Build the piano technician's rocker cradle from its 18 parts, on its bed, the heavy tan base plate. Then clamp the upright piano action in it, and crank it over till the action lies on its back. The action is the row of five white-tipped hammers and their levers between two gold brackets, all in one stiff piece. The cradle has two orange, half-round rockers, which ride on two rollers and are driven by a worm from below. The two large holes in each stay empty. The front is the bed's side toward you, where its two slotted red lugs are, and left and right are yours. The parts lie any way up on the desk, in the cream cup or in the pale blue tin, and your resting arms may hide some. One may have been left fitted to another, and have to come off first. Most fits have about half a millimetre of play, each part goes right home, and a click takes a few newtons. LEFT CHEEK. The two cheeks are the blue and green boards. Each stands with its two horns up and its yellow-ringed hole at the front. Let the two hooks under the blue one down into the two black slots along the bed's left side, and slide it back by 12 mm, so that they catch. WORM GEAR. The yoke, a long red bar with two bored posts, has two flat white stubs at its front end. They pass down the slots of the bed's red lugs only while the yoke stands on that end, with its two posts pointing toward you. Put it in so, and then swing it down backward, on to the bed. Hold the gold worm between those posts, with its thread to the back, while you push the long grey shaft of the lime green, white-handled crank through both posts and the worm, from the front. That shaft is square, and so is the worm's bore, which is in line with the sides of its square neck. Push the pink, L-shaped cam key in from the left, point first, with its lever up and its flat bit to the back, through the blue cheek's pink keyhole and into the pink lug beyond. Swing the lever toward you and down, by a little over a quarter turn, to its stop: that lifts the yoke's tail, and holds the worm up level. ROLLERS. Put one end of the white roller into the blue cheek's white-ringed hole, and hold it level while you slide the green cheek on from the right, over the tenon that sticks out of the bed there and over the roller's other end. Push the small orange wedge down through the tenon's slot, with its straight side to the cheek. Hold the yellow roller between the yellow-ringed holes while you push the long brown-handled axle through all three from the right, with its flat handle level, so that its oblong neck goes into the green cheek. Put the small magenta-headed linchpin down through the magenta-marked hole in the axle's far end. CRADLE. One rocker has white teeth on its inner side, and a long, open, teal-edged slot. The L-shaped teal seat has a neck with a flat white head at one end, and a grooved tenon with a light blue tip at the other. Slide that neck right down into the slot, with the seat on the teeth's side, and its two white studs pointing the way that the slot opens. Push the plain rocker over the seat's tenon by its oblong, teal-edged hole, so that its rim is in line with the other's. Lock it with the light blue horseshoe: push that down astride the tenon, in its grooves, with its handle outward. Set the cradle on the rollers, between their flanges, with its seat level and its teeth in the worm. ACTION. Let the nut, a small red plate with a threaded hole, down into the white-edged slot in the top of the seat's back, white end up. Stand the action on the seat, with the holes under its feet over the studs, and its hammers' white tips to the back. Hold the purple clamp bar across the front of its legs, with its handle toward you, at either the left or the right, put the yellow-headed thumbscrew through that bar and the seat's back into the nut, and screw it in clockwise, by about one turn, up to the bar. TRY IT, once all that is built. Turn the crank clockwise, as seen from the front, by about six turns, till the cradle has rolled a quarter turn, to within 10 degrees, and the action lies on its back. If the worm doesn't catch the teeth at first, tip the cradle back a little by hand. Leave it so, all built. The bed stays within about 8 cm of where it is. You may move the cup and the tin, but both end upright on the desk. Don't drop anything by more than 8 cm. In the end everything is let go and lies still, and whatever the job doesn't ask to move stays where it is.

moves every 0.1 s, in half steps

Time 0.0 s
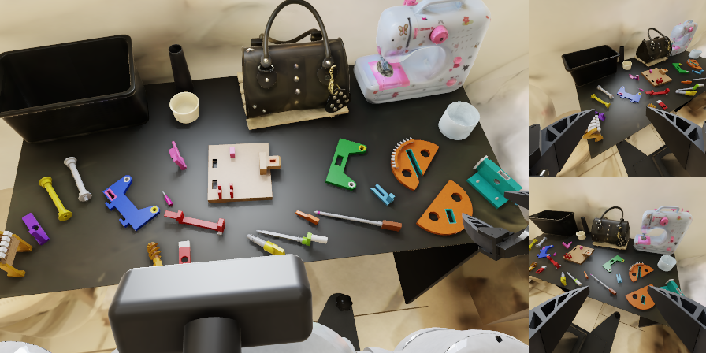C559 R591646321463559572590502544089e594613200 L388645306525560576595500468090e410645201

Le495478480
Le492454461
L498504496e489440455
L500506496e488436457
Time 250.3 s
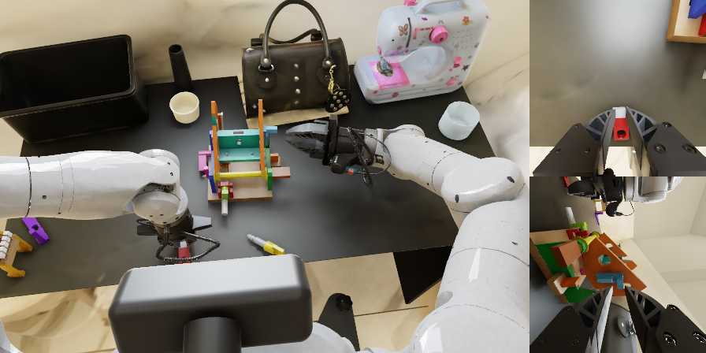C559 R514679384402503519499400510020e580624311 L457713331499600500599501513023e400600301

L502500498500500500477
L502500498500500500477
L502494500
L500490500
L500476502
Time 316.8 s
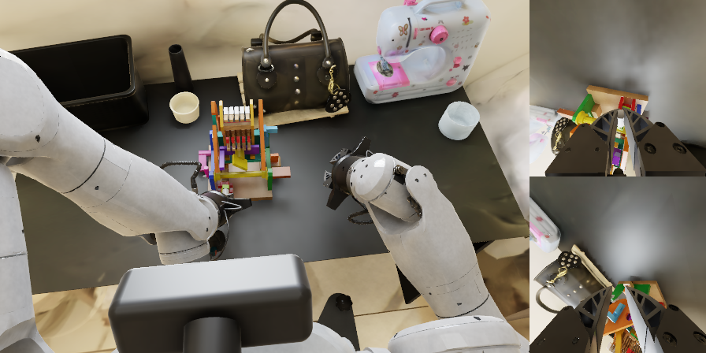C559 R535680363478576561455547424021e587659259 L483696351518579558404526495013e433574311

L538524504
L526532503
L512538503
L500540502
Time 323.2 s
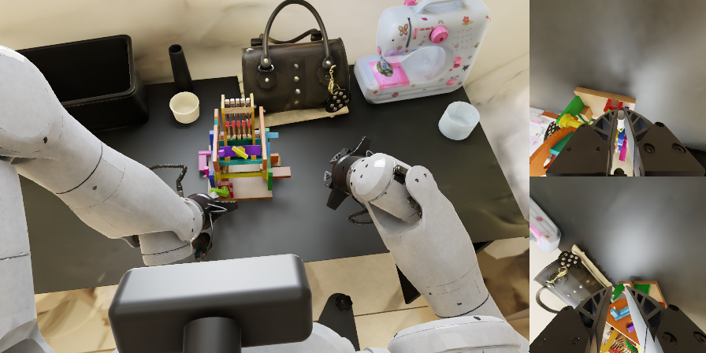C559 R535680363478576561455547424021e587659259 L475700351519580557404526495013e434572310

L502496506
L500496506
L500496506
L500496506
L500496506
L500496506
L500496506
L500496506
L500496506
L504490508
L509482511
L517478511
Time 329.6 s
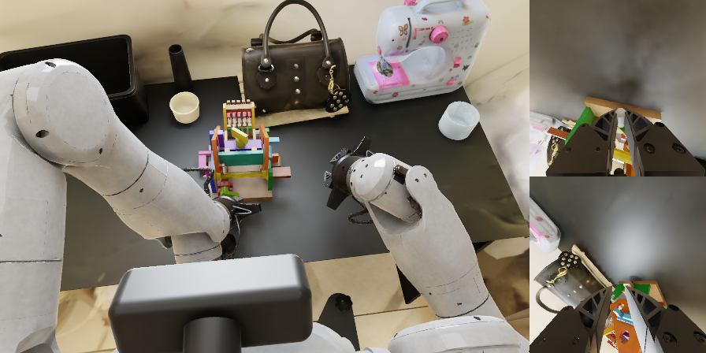C559 R535680363478576561455547424021e587659259 L486707353520580557404527496013e445579313

L466520506
L468510506
L470502506e498498500
L480498507e502496498
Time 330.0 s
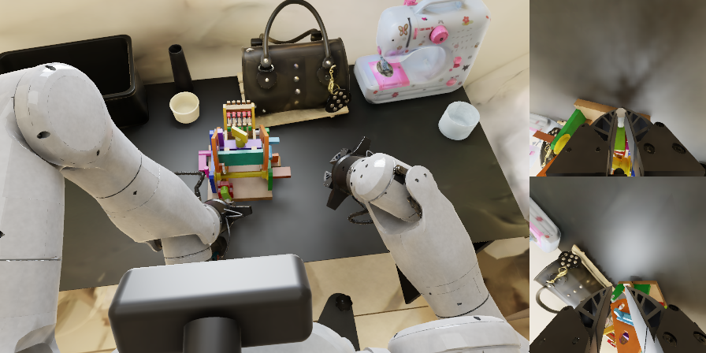C559 R535680363478576561455547424021e587659259 L481709352519580557404527495013e444580314

L490496507
L496496508
L496496508
L496496508
L496496508
L496496508
L496496508
L496496508
L496496508
L496496508
L496496508
L496496508
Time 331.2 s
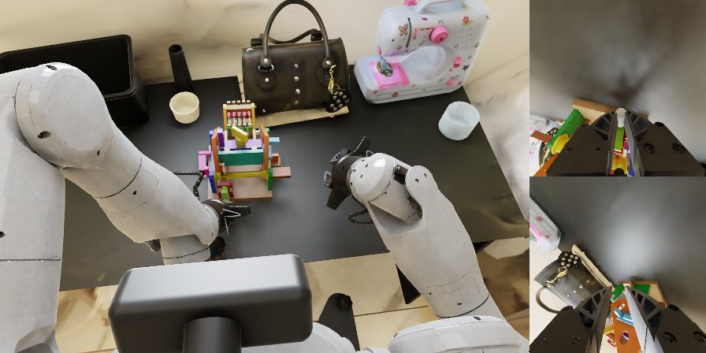C559 R535680363478576561455547424021e588659259 L481709352519580557404527495013e444580314

L496496508502498500517
L496496508502498500517
L498502498500500500511
L500506492
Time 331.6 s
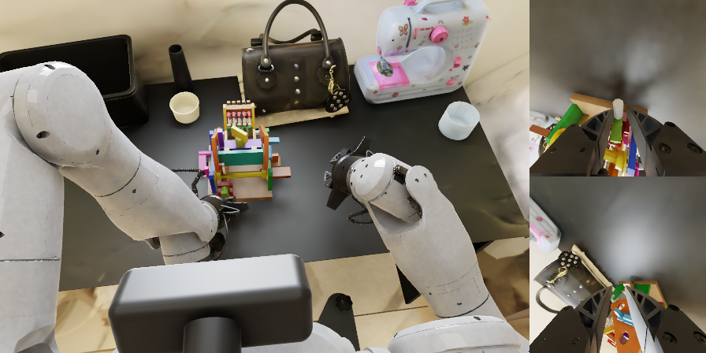C559 R535680363478576561455547424021e588659259 L480708355518578559404527495029e444580313

L502504492
L502504494
L502502496
L500494492
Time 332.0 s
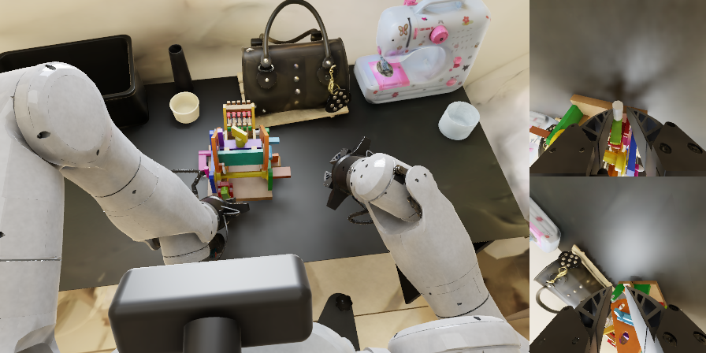C559 R535680363478576561455547424021e588659259 L480708354518579559404526495029e444579313

L499486486
L491468481
L485454477
L463448484498500502500
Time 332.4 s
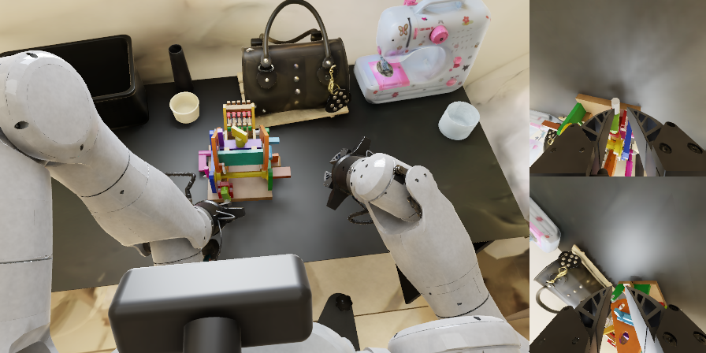C559 R535680363478576561455547424021e588659259 L477702349518580557404526495029e441573311

L442446491494500502500
L409444507492498502500
L393444518490498503500
L388446524492498504500e463432450
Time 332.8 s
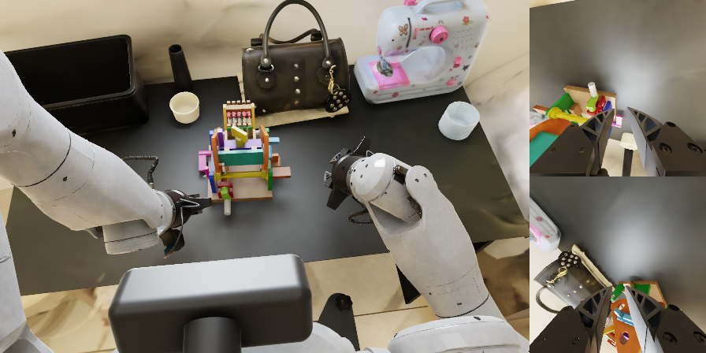C559 R535680363478576561455547424021e588659259 L460693348518585550403524493029e433560303

L394448524494498504500
L421462520496498504500
L447470519498498502500
L475484511
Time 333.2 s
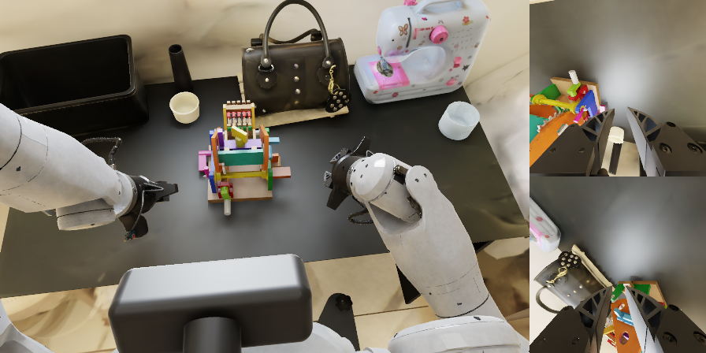C559 R535680363478576561455547424021e588659259 L446687350516587546403522492029e429553297

L489492509
L500498504
hold
L498498504
L498498504
L500498502
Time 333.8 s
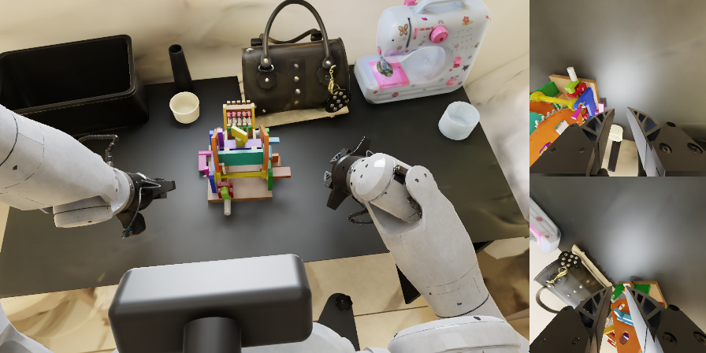C559 R535680363478576561455547424021e588659259 L446687351516587546403522492029e429553297

hold
hold
hold
hold
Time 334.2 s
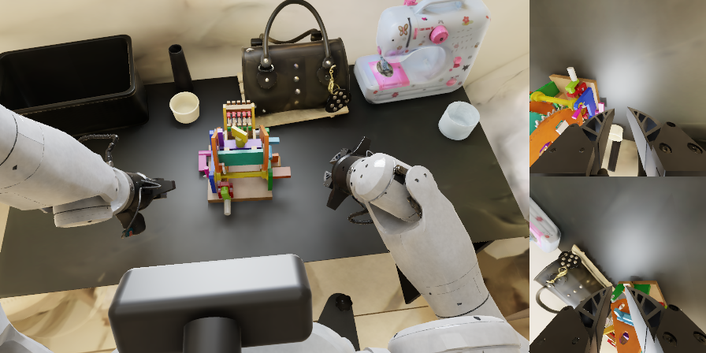C559 R535680363478576561455547424021e588659259 L446687351516587546403522492029e429553297

hold
hold
hold
hold
